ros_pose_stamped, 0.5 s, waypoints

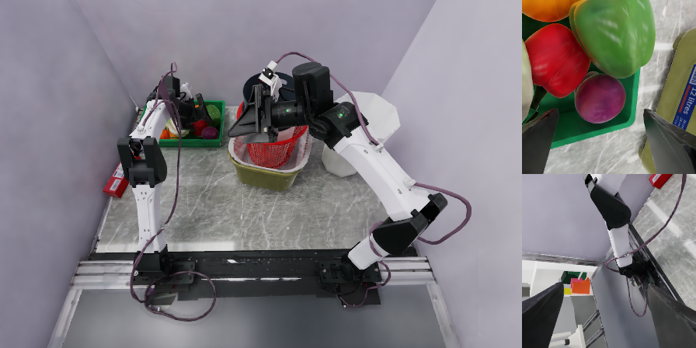R 254 42 423, 14 95 -28, 46 -31 -83, 89. L 575 234 111, 52 -35 -78, 5 -90 44, 89. Camera -124 6 864, 51 -2 -86, -1 -100 2
right_pose: {position: {x: 0.2535, y: 0.0424, z: 0.4227}, orientation: {x: -0.786, y: -0.151, z: -0.197, w: 0.566}}
right_gripper: {position: 0.0885}
left_pose: {position: {x: 0.5748, y: 0.2335, z: 0.1112}, orientation: {x: 0.939, y: 0.082, z: 0.258, w: 0.211}}
left_gripper: {position: 0.0893}

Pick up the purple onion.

right_pose: {position: {x: 0.2535, y: 0.0424, z: 0.4227}, orientation: {x: -0.788, y: -0.147, z: -0.200, w: 0.563}}
right_gripper: {position: 0.0893}
left_pose: {position: {x: 0.5726, y: 0.2176, z: 0.0792}, orientation: {x: 0.943, y: 0.089, z: 0.245, w: 0.207}}
